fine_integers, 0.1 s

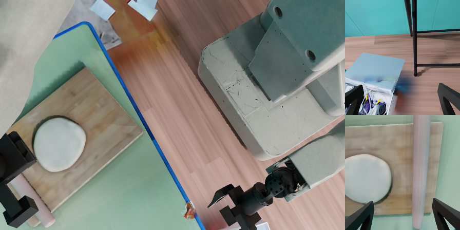R 766 -46 113, -1 0 -100, 99 12 -1, 70. L 471 280 -231, 78 6 -62, -2 -99 -13, 89. Base. Camera 537 137 763, -11 -17 -98, -85 53 0
76606,-4613,11309,-20774,-23511,142,6978,47088,28003,-23056,-27335,1187,-13133,8943,0,0,0

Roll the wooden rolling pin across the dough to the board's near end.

77798,-4441,11394,-20719,-23658,34,6986,47086,28003,-23063,-27336,1189,-13130,8943,-5,0,0
